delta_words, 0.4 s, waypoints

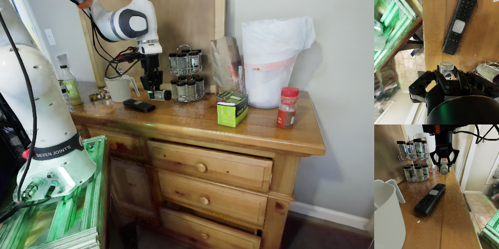R -161 260 796, -1 100 -5, 37 5 93, 43. Camera 348, -4 46 88, 100 8 0

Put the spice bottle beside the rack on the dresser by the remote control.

R right 23 down 44 near 3 tipaway 3 cw 1 tipleft 4 close 41
